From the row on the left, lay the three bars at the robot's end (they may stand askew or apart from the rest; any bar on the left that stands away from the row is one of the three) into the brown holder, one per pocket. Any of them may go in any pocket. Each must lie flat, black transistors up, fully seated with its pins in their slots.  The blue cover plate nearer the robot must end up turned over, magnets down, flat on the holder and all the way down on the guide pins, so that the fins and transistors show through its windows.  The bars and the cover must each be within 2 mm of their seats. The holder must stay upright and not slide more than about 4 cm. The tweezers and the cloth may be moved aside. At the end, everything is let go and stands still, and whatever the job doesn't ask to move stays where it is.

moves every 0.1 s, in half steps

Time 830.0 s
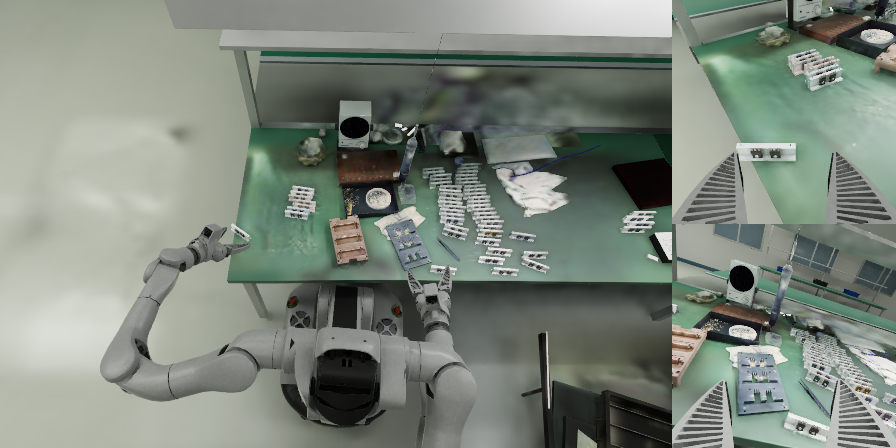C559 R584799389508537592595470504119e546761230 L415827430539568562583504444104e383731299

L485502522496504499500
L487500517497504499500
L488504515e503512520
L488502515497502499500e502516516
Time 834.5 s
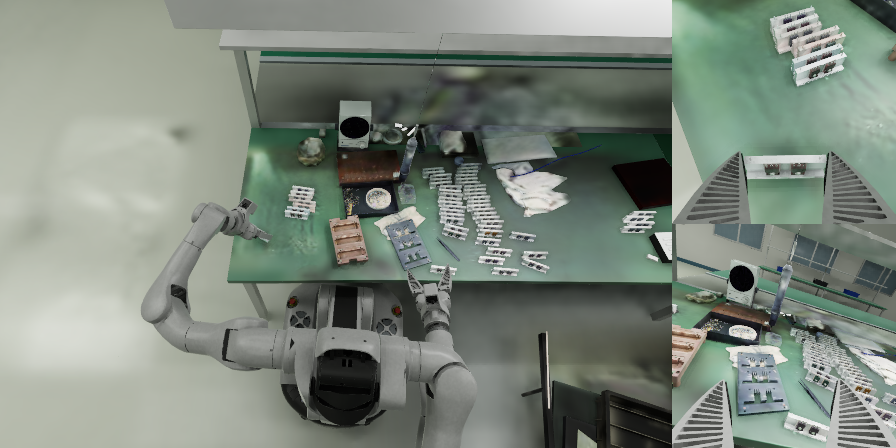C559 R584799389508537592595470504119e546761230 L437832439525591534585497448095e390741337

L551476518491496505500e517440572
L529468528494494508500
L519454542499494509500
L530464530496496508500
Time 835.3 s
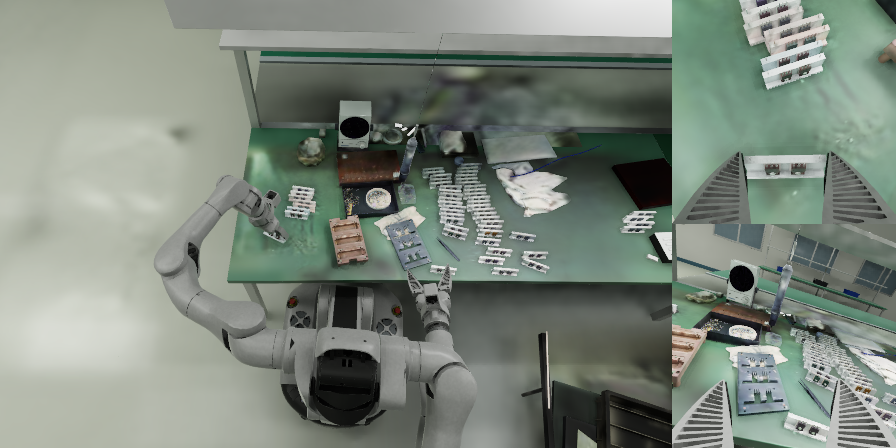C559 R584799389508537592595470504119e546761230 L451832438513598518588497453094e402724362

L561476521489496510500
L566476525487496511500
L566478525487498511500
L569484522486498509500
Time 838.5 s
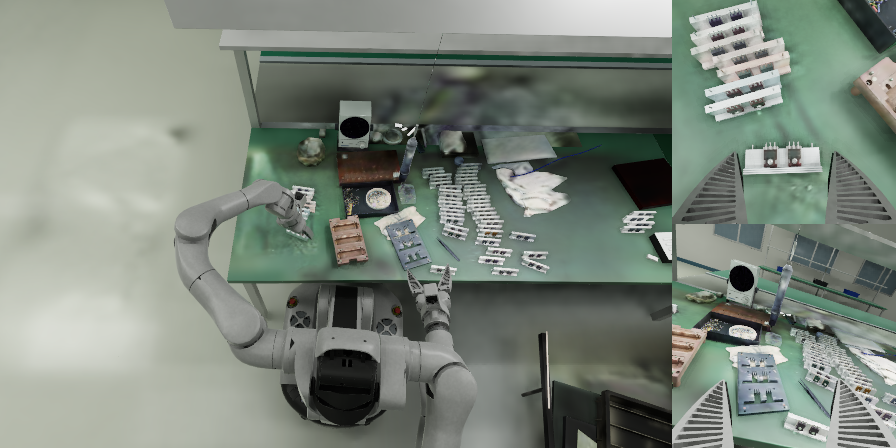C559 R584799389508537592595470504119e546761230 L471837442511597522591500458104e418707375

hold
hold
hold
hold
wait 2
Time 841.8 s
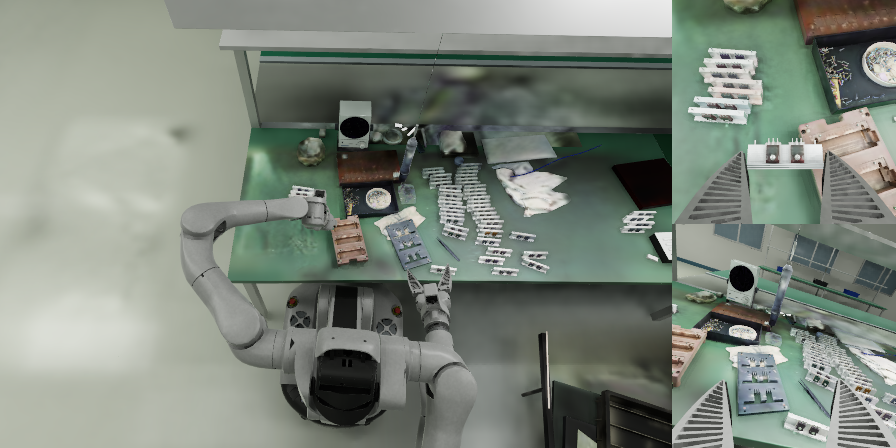C559 R584799389508537592595470504119e546761230 L496823443505591541600498494090e424704377

L564490507511480496500
L565492509511480496500
L563496505509480497500e591470523
L543488508508490497500
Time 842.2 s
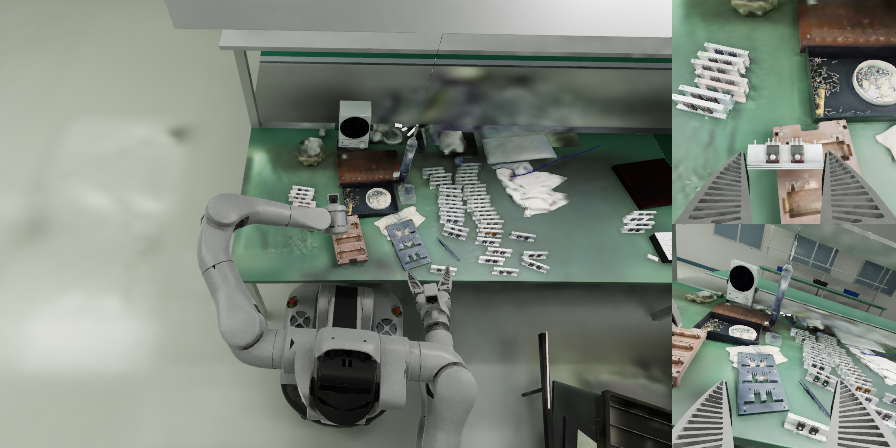C559 R584799389508537592595470504119e546761230 L507823443501589546600495507090e439700382

L538486512509492497500
L534496507508488497500e558488507
L536502500506488498500e566486506
L533490509506492500500
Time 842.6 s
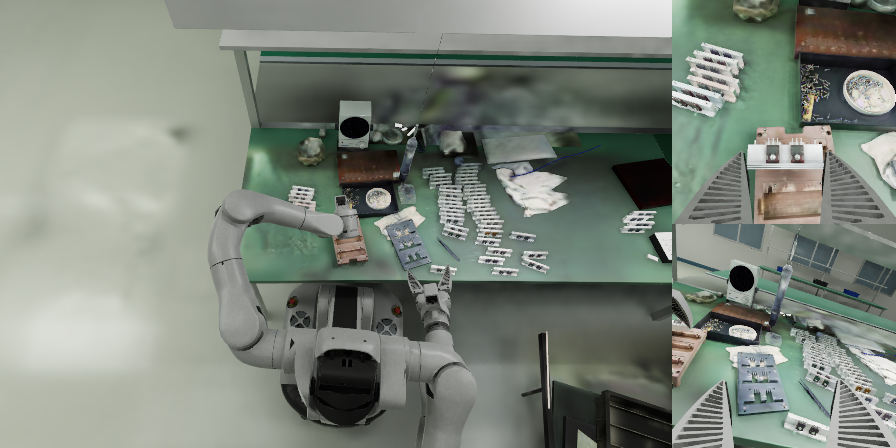C559 R584799389508537592595470504119e546761230 L514823444498587550599493514090e448698384

L520492508504496501500
L511502502502496499500
L511510500e534488499
L509510501502496499500e537484497
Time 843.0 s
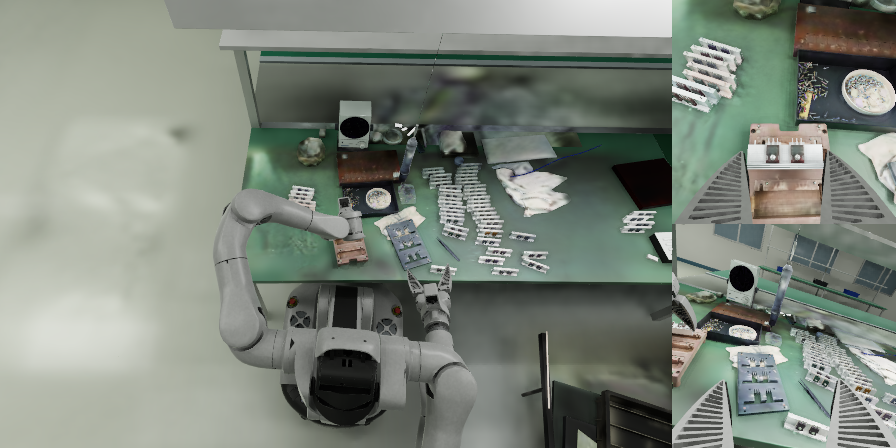C559 R584799389508537592595470504119e546761230 L516825444497587550598493517090e453698384

L512496509
L511500507504498499500
L508506504
L507510502502496499500
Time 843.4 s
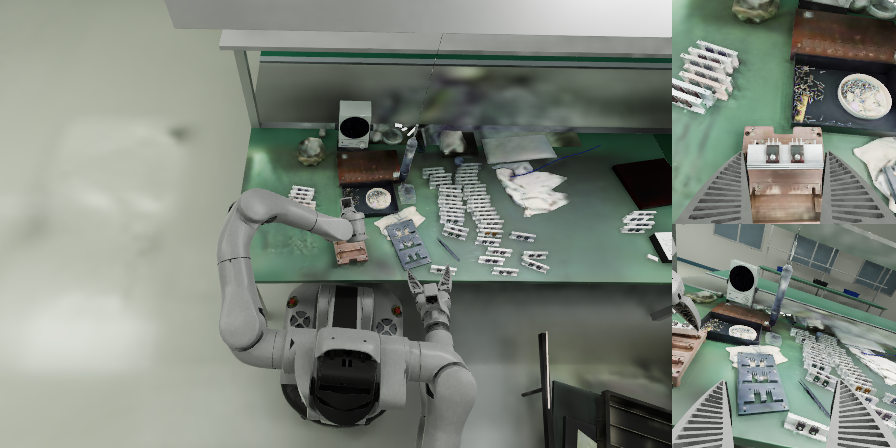C559 R584799389508537592595470504119e546761230 L518825445497585552598492518090e457698384

L504506501e518498498
Le512492498
L502494506
L502494506
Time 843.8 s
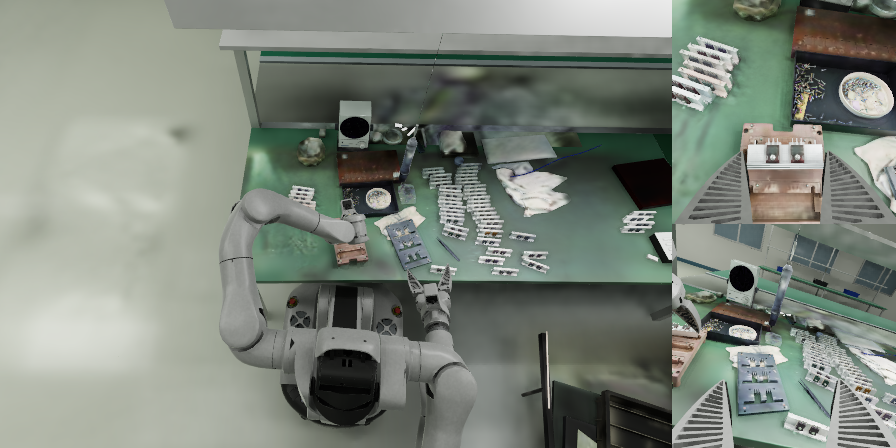C559 R584799389508537592595470504119e546761230 L518826445496585552598492519090e459698384

L499496504
L499496503
hold
hold
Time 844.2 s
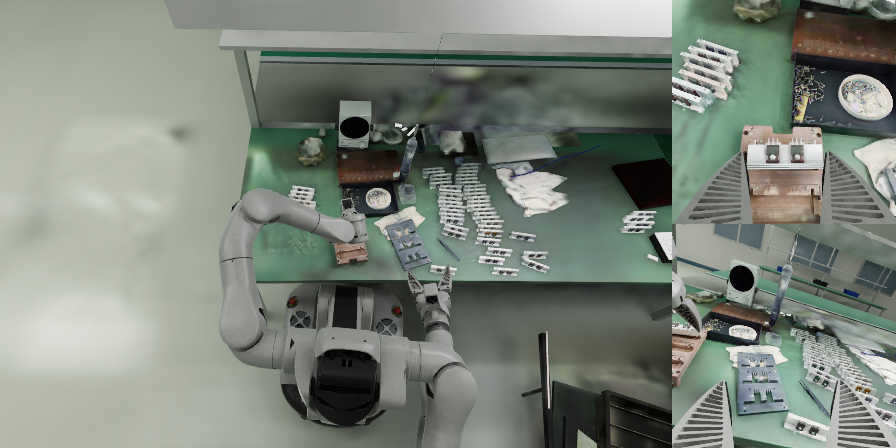C559 R584799389508537592595470504119e546761230 L518826445496585553598492519090e459698384

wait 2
L501504504
L503506508
L501506504
L501508496
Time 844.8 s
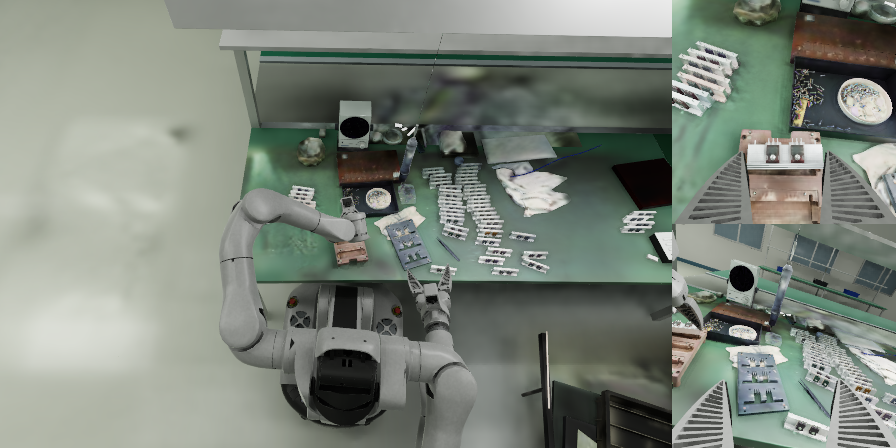C559 R584799389508537592595470504119e546761230 L518825447496585553598492520090e460698384

L501510496
L501512496
L499514496
L499512496
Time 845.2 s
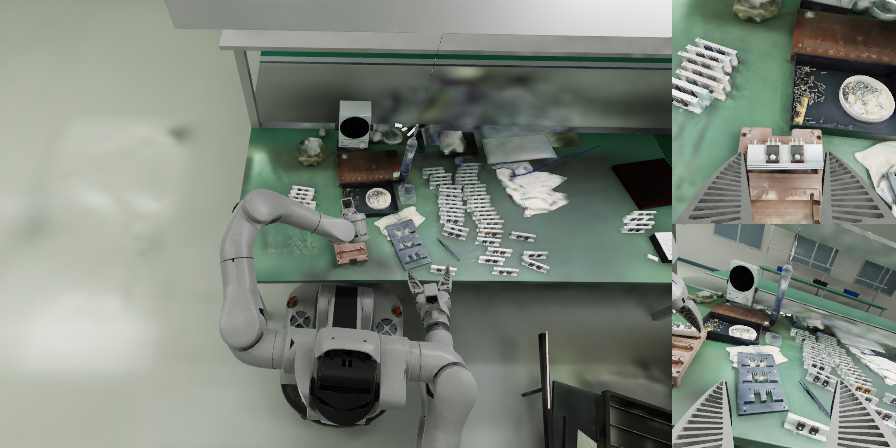C559 R584799389508537592595470504119e546761230 L518827447496585553598492520090e460698384

L499510496
L499506496
L497504497
L496504495
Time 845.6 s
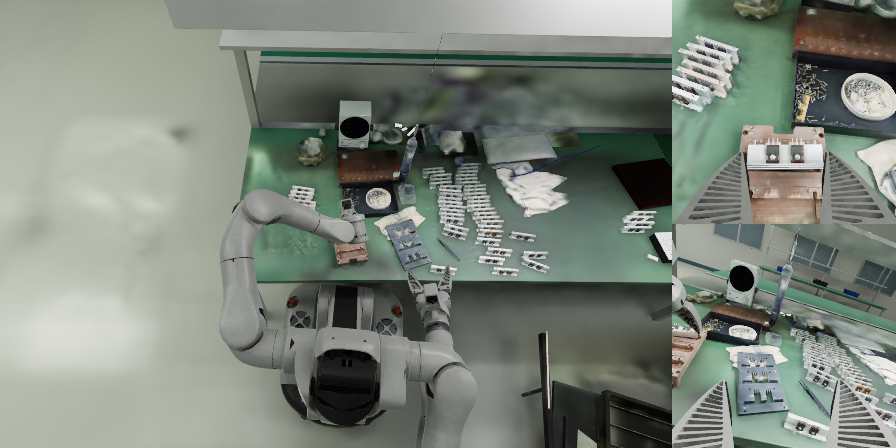C559 R584799389508537592595470504119e546761230 L518828446496585552598492520090e460699384

L497504497496502501500
L497504499
L498504501494502502500
L500504500494500502500
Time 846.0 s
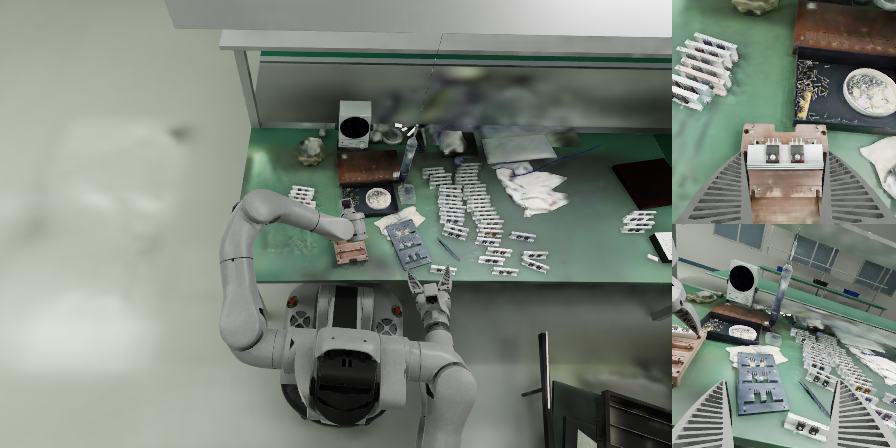C559 R584799389508537592595470504119e546761230 L517829446496586550598494519090e459699384

L500504500494500502500
L499504498492502503500
L501504496491502503500
L502504493491500503500
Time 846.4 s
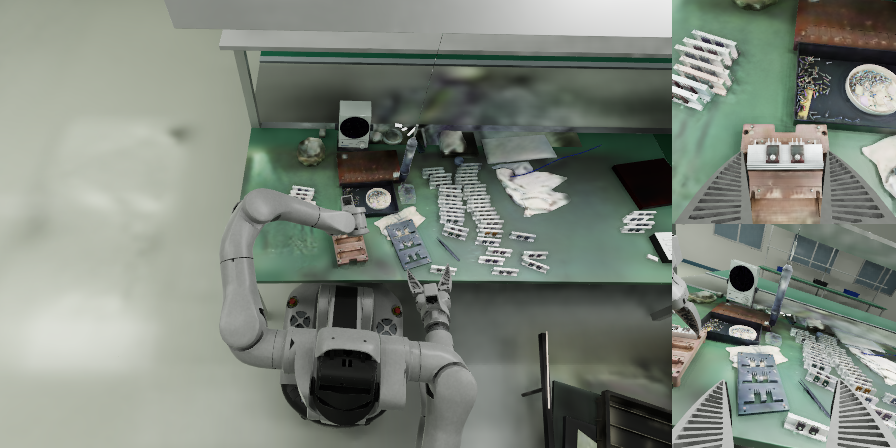C559 R584799389508537592595470504119e546761230 L517829446495589546598496519090e460698384

L502504493491500503500
L502506495490502501500
L502506495488502502500
L501506496488500502500
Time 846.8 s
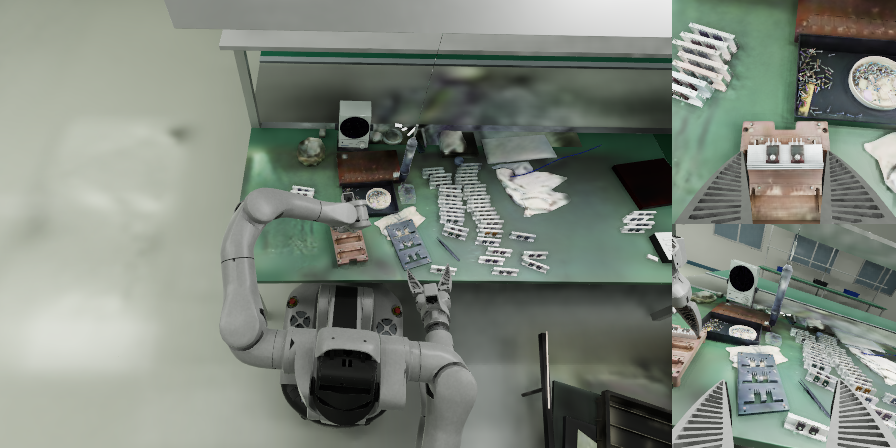C559 R584799389508537592595470504119e546761230 L517829446494592539598499519090e460699384

L501508497490500501500e495518504
L501508497492500501500e491520505
L499510496496500499514
L499506496498502501510
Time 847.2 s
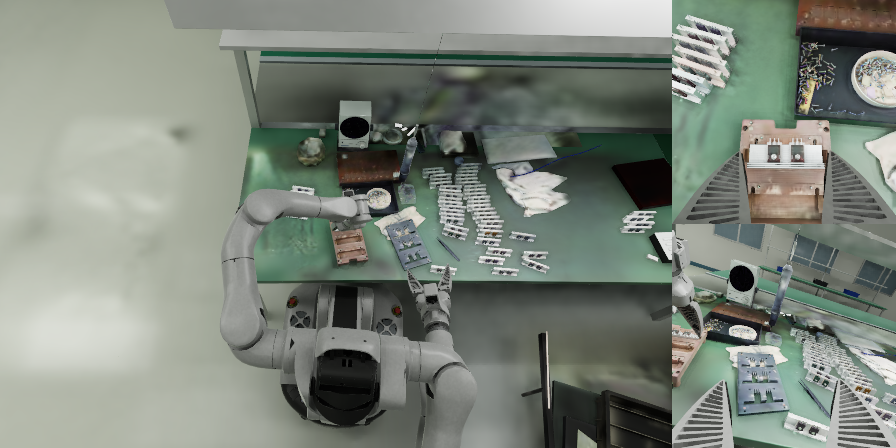C559 R584799389508537592595470504119e546761230 L518830446493593536598499520096e460701384

L499504496
L501502497
hold
hold
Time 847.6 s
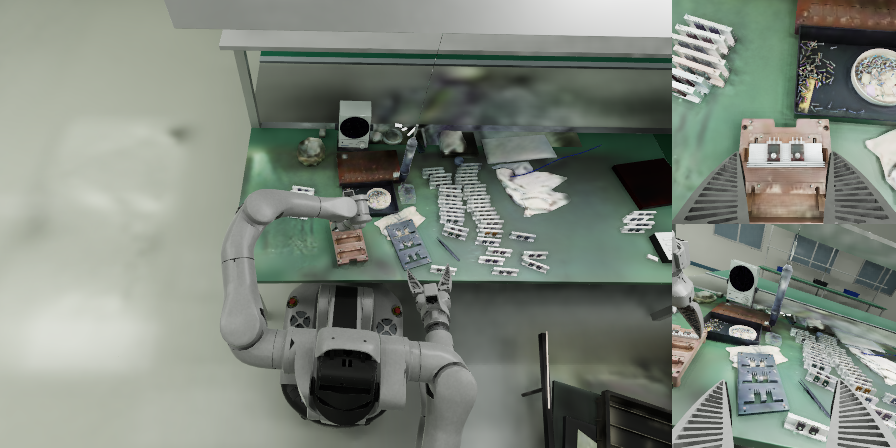C559 R584799389508537592595470504119e546761230 L518830445493593535598500519099e460701384

hold
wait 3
L496476499500500500506
L492452501502500499506
L465462510508506499500
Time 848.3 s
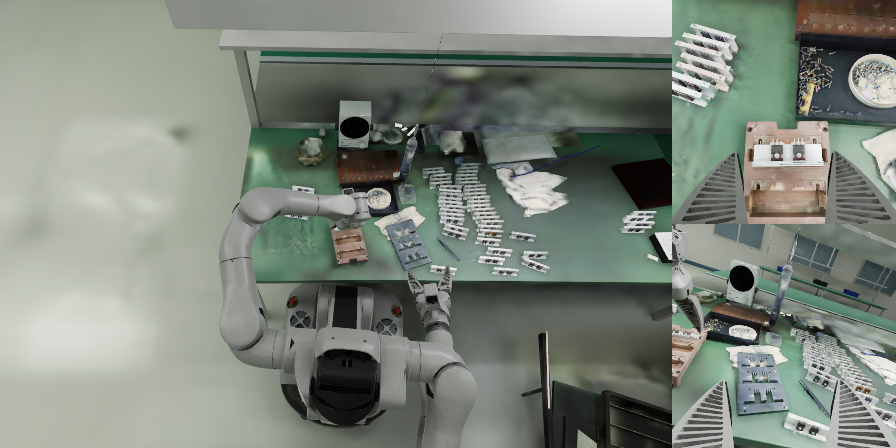C559 R584799389508537592595470504119e546761230 L517826445493593536598500518103e458699384

L440484515515512499500
L431494516515512499500
L433494515516510498500
L430496518516510498500
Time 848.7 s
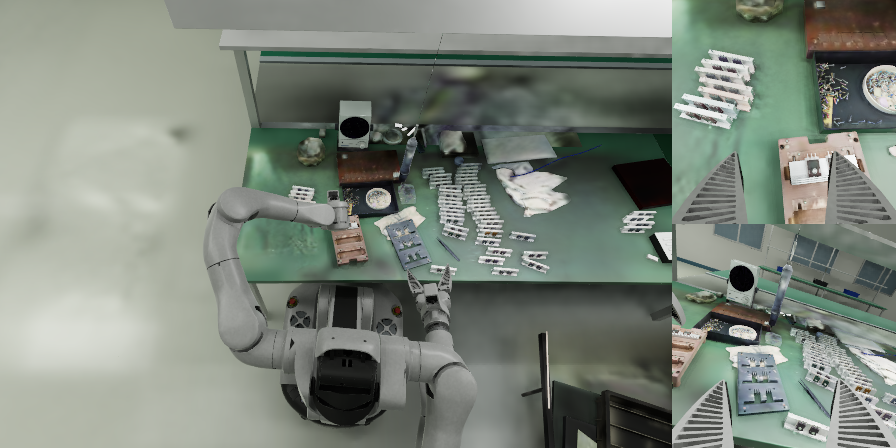C559 R584799389508537592595470504119e546761230 L502825448497588547600499508104e444695382

L431500516516512498500
L458496513510506499500
L459496510510506499500
L444498516515512499500e466482482
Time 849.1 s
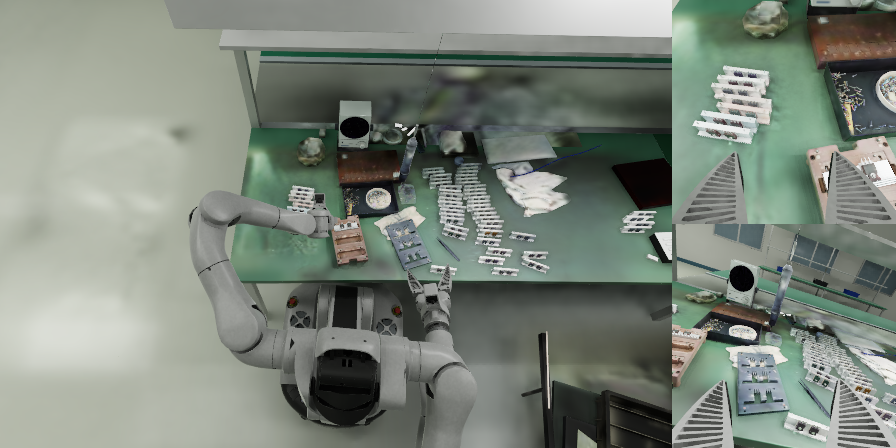C559 R584799389508537592595470504119e546761230 L491827450501584555600499500104e435694380

L431502514515512499500e457484479
L464486517512506498500
L460494512511506496500
L450500514514510497500
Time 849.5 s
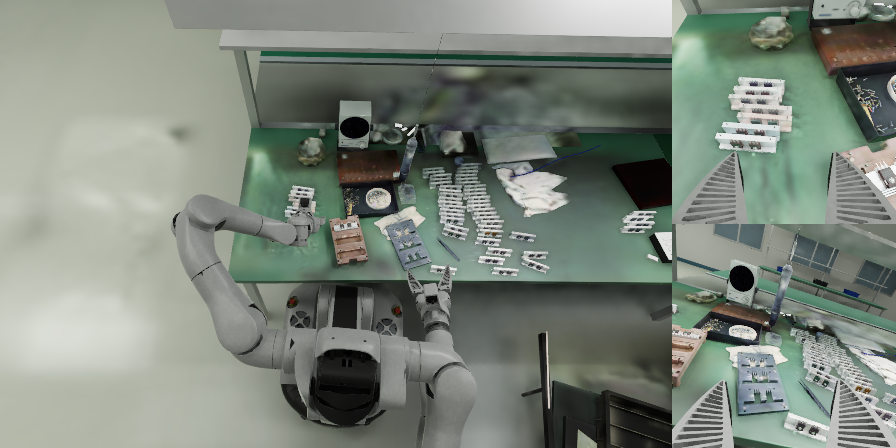C559 R584799389508537592595470504119e546761230 L480827453506578562600499492104e428693377

L446502511512508498500
L460498514512506498500
L477496508506502498500
L485500505504502499500
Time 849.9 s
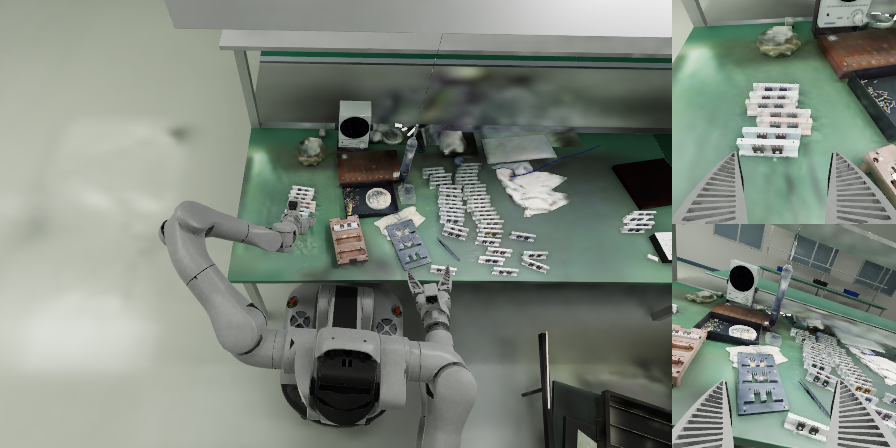C559 R584799389508537592595470504119e546761230 L473828455509575566599499488104e422695374

L481504507506504498500e468518488
L479506505506504498500e463524486
L478512499
L485510499502502499500
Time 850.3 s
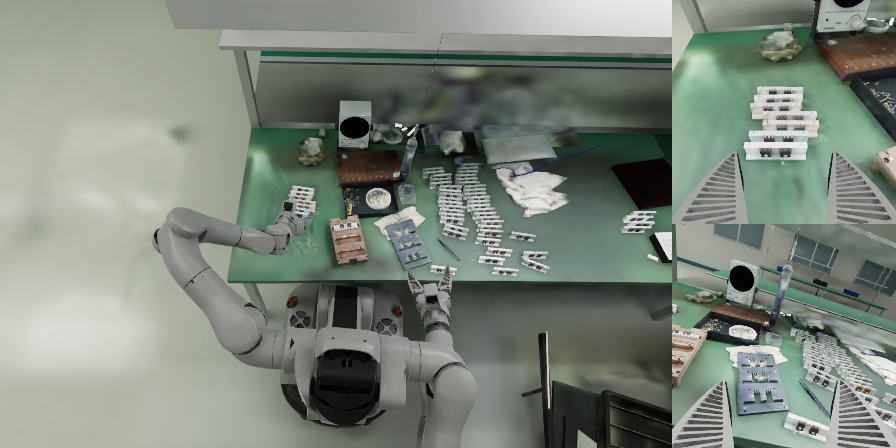C559 R584799389508537592595470504119e546761230 L470828456511572568599499485104e417698372

L487508500
L488506502e476518487
L489504504502502499500e472522487
L482512496
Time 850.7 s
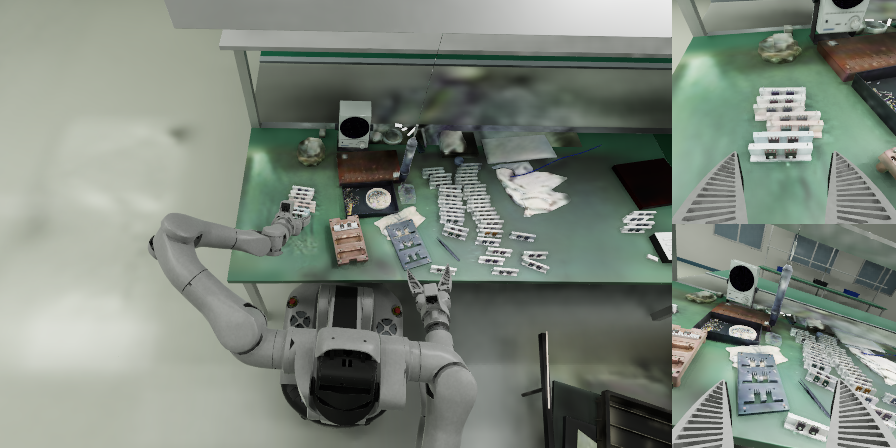C559 R584799389508537592595470504119e546761230 L468829457512571569599500483104e413701370

L488508496502500499500
L495504498
L497504499
hold
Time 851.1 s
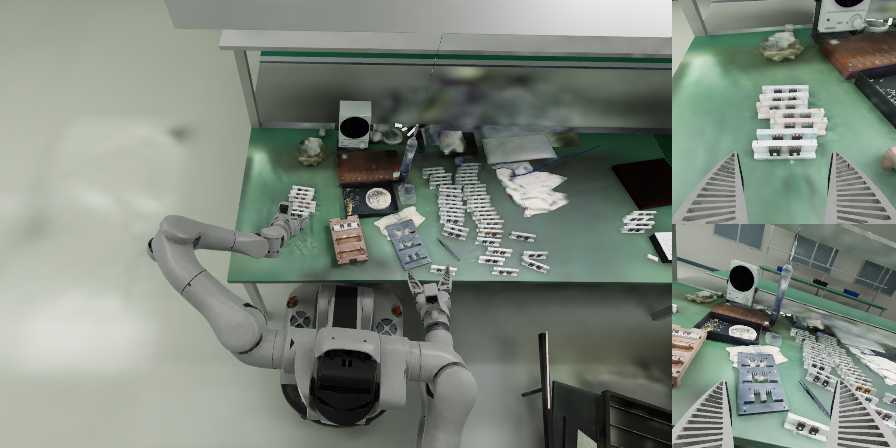C559 R584799389508537592595470504119e546761230 L466830456512571570599500483104e412702370

hold
hold
hold
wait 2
L502516518
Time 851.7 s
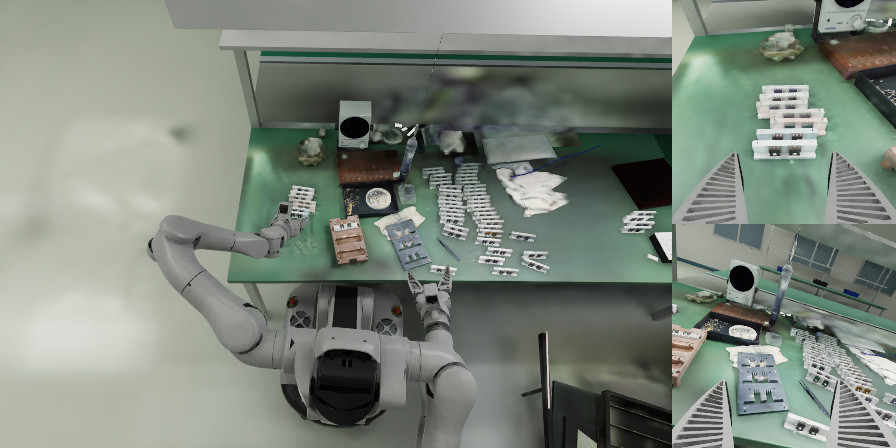C559 R584799389508537592595470504119e546761230 L466830457512570570599500483104e413702370

L507532538500498500500
L506536536
L506534523
L504524518
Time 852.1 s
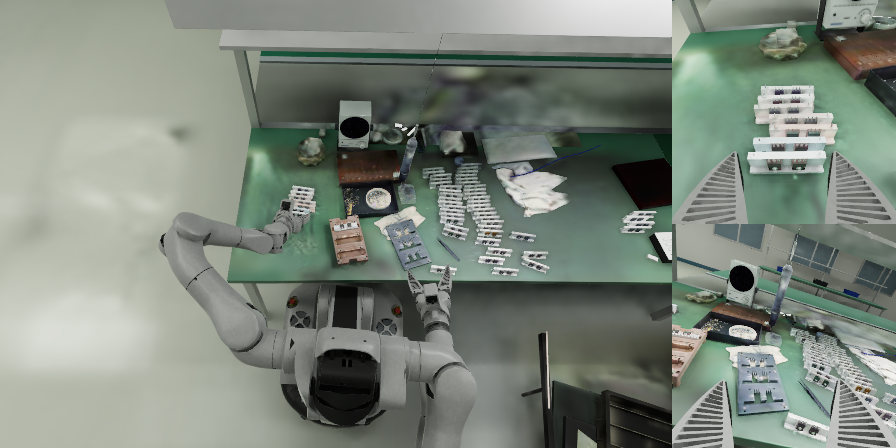C559 R584799389508537592595470504119e546761230 L467836463512570570599500484104e417706374

L505518513
L504510505498498501495
L503502501498498501495
L502500499500500500494e492506496
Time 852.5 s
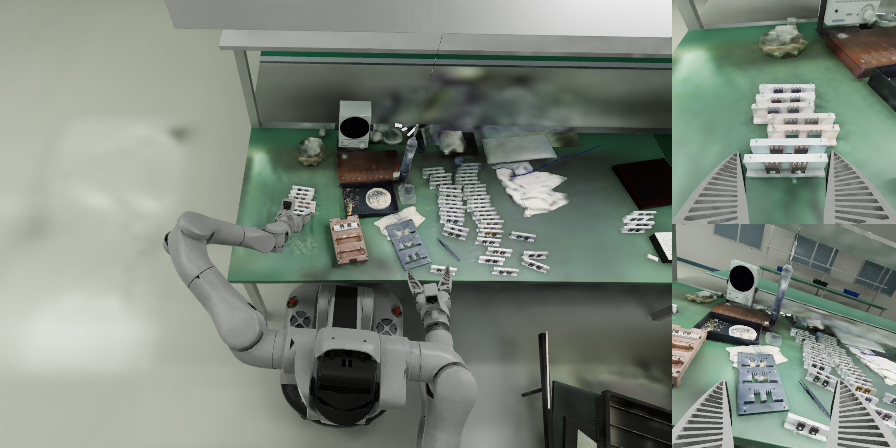C559 R584799389508537592595470504119e546761230 L468838465511570570599500484098e419708376

L500500500500500500494e490506495
L497504497498500501494
L499502498498500501494
L499502498500500500495
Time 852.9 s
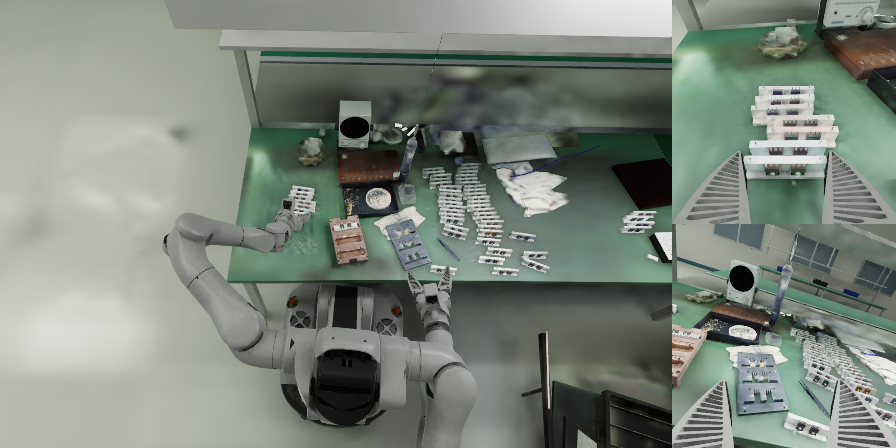C559 R584799389508537592595470504119e546761230 L468837465512570570599500484095e418708375

L499502498500500500495
L498502494498500501507
L499500490
L498500488
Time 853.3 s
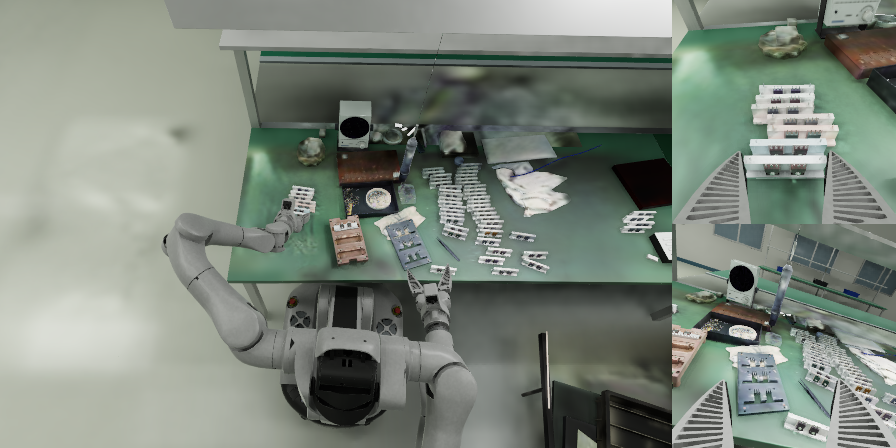C559 R584799389508537592595470504119e546761230 L468837465511571570599500484095e418708375

L499500490
L499486479498500501500
L501472466494500500500
L512462455484500502500
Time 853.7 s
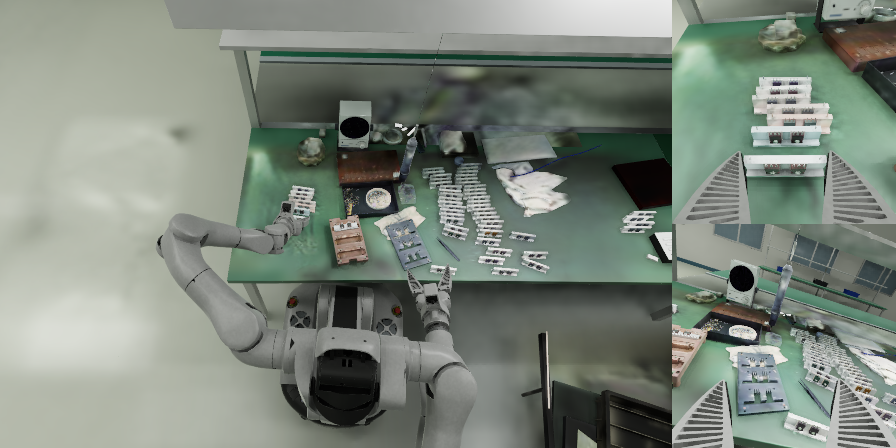C559 R584799389508537592595470504119e546761230 L467836458511575566599500485095e416704373

L519458451476500504500
L531468457472502504500
L535480466468502505500e525462506
L533490467467502508500e537472514
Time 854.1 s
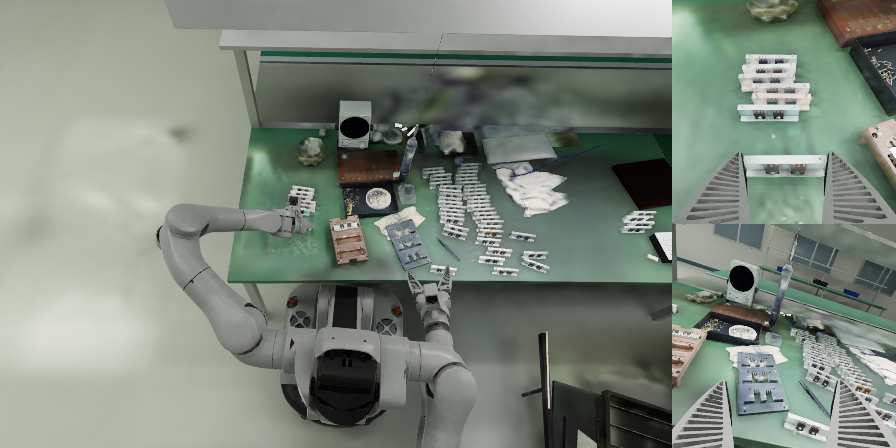C559 R584799389508537592595470504119e546761230 L473831448508588547599499485095e419694372

L526500461465502508500
L528502460464502506500
L530498464466502506500
L529502462466502506500
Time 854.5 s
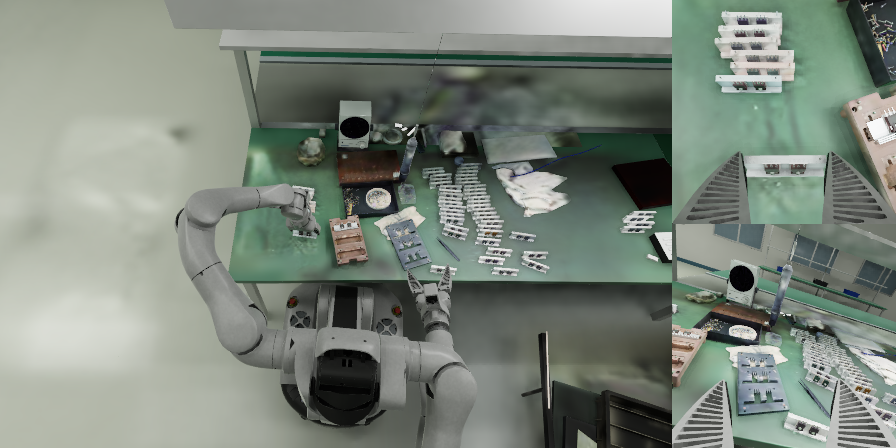C559 R584799389508537592595470504119e546761230 L479831439505597522599498486095e431692377

L528504460464502506500
L526514465469502507500e564536530
L522520473477502506500e549544525
L513528470479500505500
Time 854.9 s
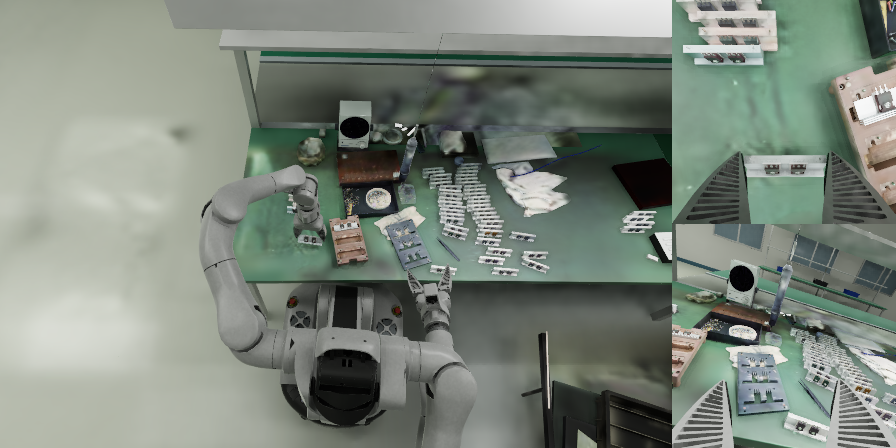C559 R584799389508537592595470504119e546761230 L484833433501600502599499486095e443697382

L507516483488502502500
L506512500
L506512511
L504510511
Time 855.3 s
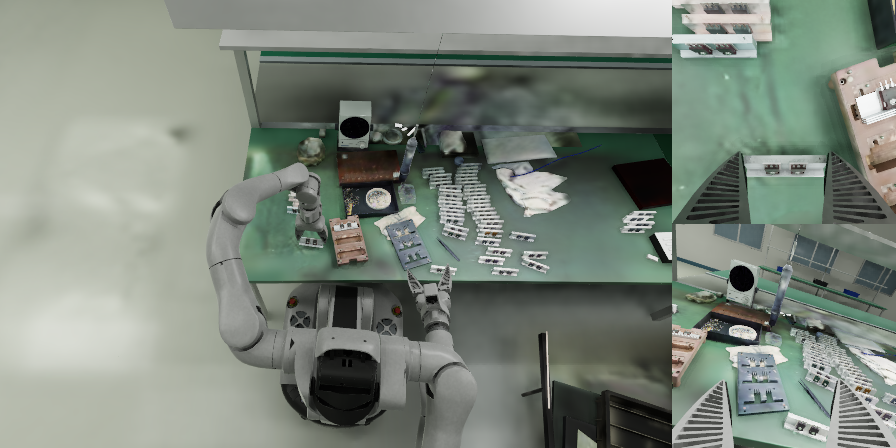C559 R584799389508537592595470504119e546761230 L485836433500600498599499485095e447700384

L501508508
L501508510
L503508509
L504504505500500500514
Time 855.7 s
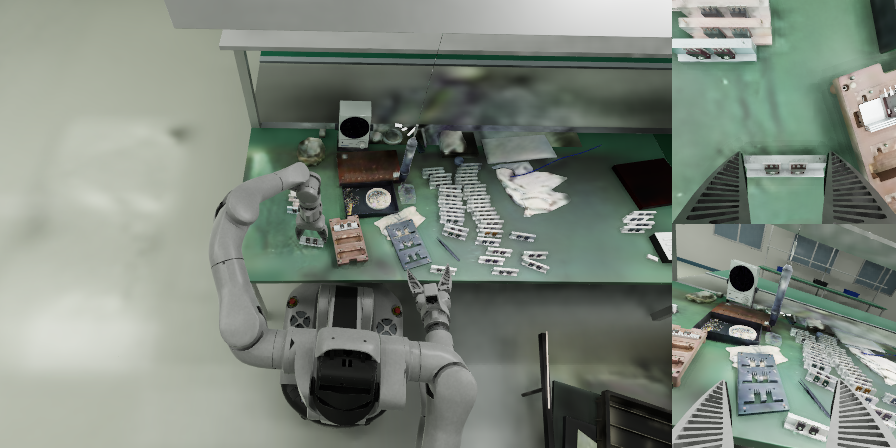C559 R584799389508537592595470504119e546761230 L485837434500600498599499485095e449702384

L501502502500500500510e492508501
L501500502500500500505e489506500
L494504500
L496502501
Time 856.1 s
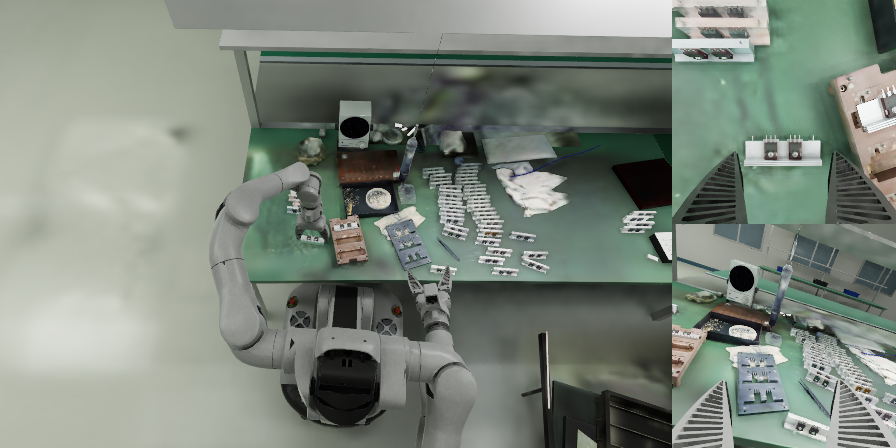C559 R584799389508537592595470504119e546761230 L485837434501600498599499485104e448703385

hold
L499500503506500500500
L501498502512500498500
L501494504514500497500
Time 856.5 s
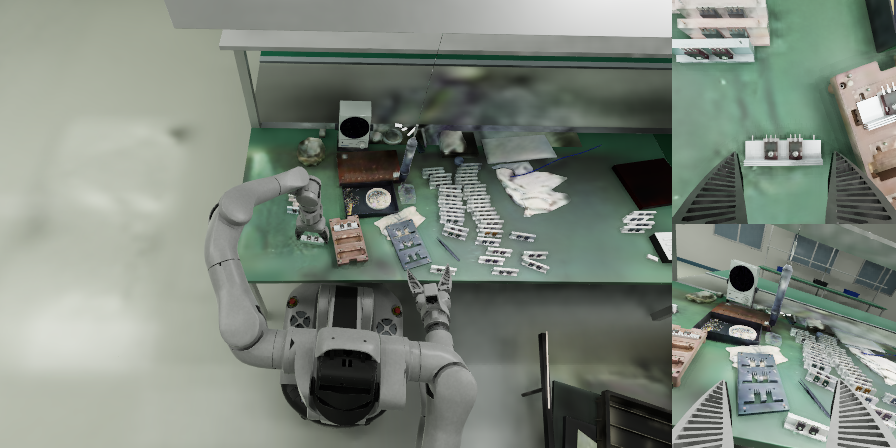C559 R584799389508537592595470504119e546761230 L485838434501600501599500485104e445702384

L499494504514500497500
L501496504520498497500
L501496504526498495500
L501498502526498495500
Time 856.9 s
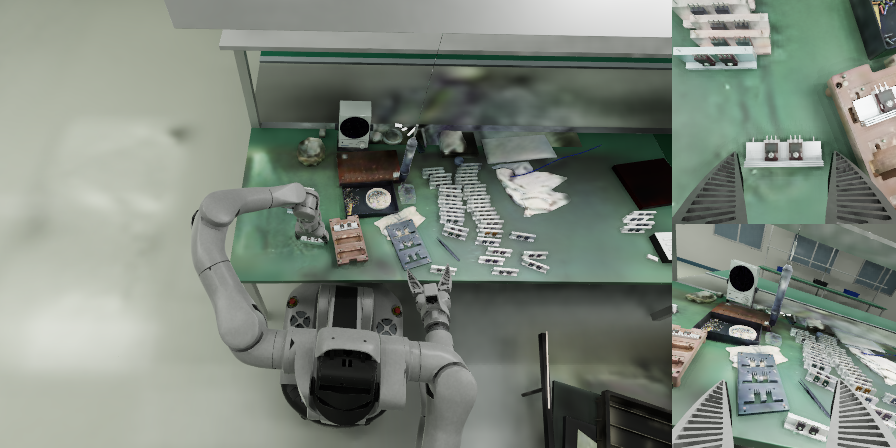C559 R584799389508537592595470504119e546761230 L485838434503598517599500484104e434698380

L501498502524498496500
L501498502514498497500
hold
L498496505
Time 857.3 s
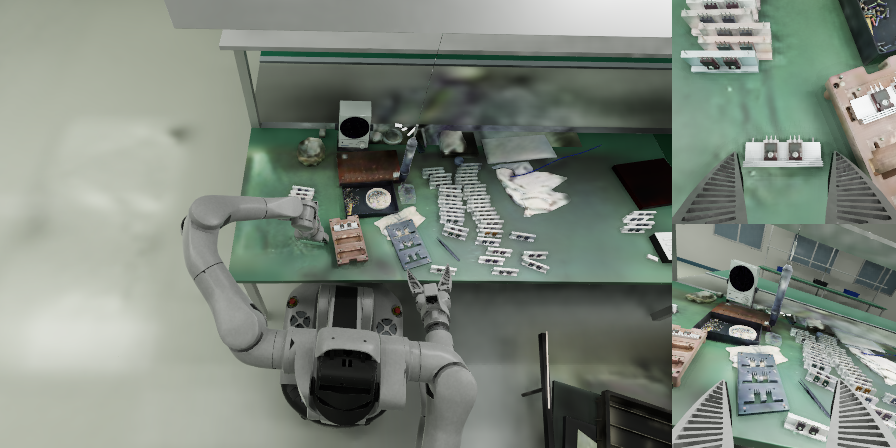C559 R584799389508537592595470504119e546761230 L485838434504597525599499485104e429698379

L499496503
L499498503
hold
hold
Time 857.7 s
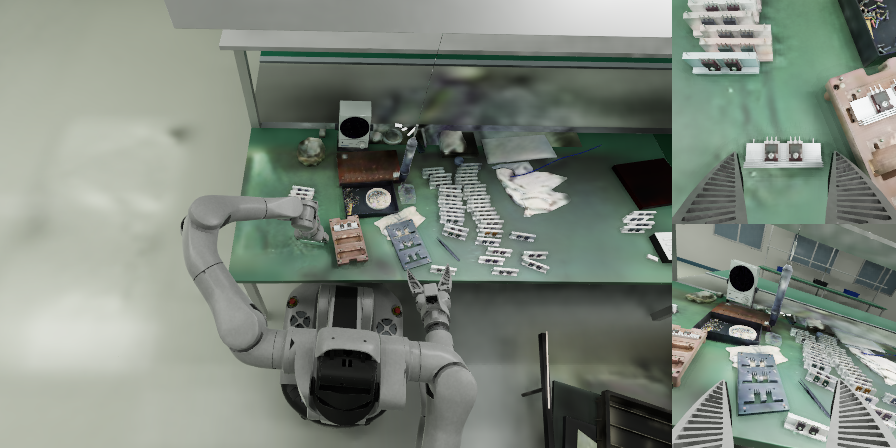C559 R584799389508537592595470504119e546761230 L485838434504597526599500485104e429698378

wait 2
L498500501
L496502499
L497502499500500500495
L500500500499500498495
L500500500499500498494
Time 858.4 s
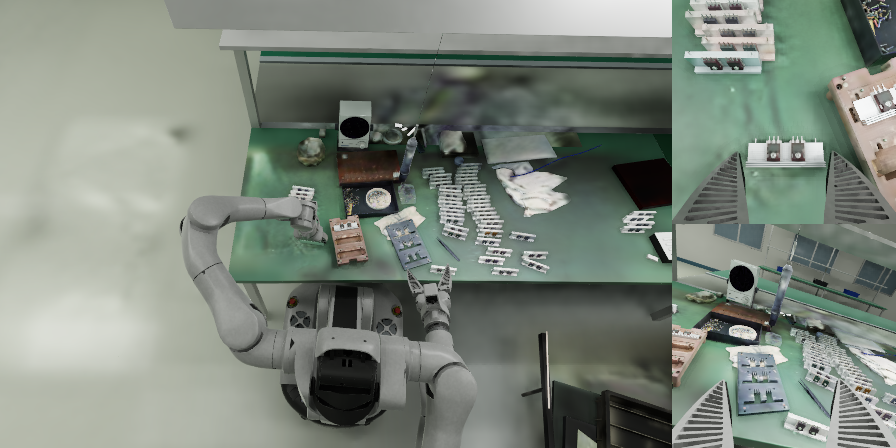C559 R584799389508537592595470504119e546761230 L485838434504597526599500486099e428698378

L500500500500502500494
L502500499500502500494
L502500499500500500494
L502500499500500500494
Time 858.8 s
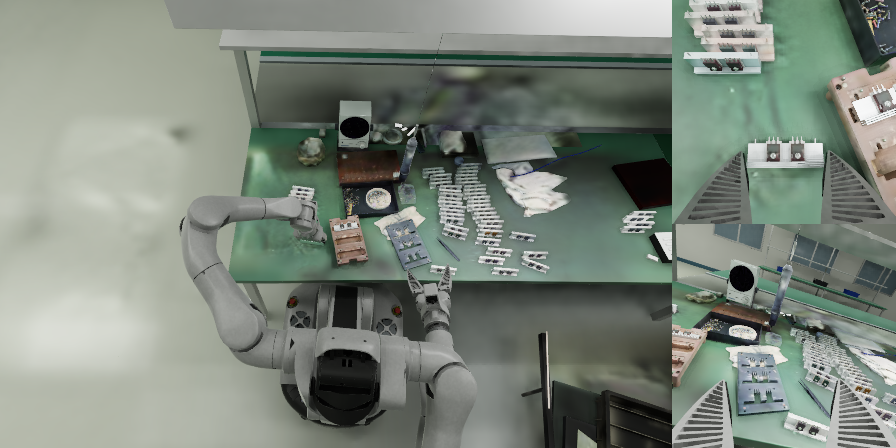C559 R584799389508537592595470504119e546761230 L485838434505597526599499485091e428698378

L500500500500500500494
L500500500500500500494
L500500500500500500495
L500500500500500500495
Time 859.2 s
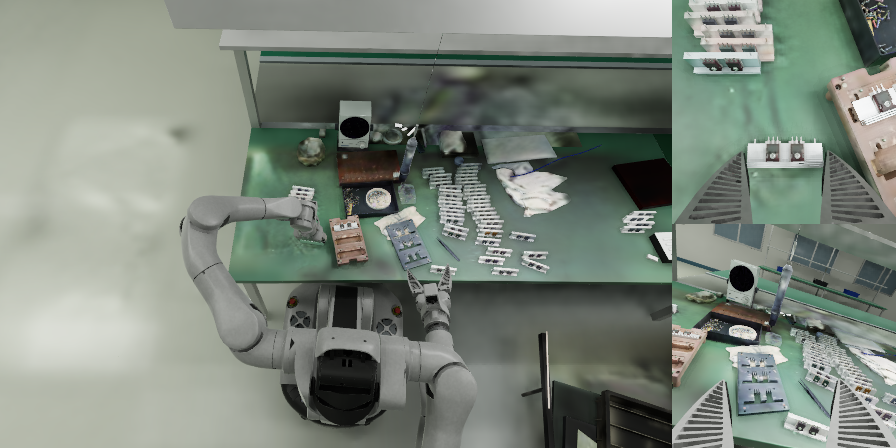C559 R584799389508537592595470504119e546761230 L485838434505597526599499485089e428697378

L500466500500500500507
L500432500
L523416500506494498500
L544418499509488497500
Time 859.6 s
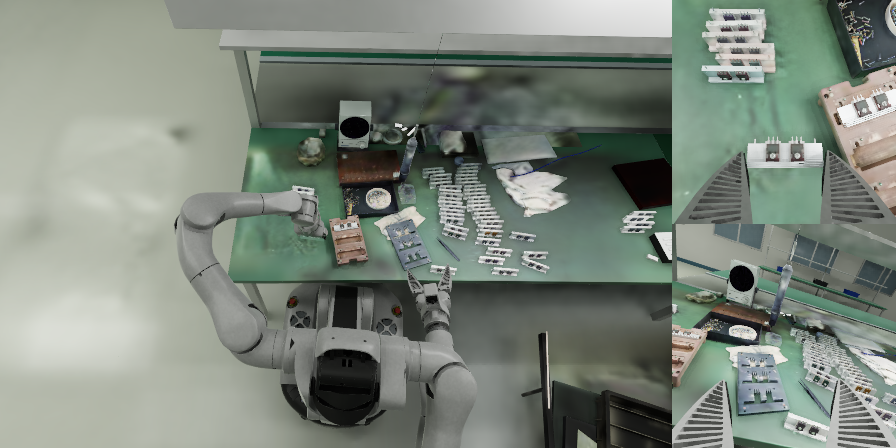C559 R584799389508537592595470504119e546761230 L487826434504596527599500488089e427692376

L557452499513486495500e523470498
L559482500514486497500e538484510
L560496496514486497500
L561500493513486495500
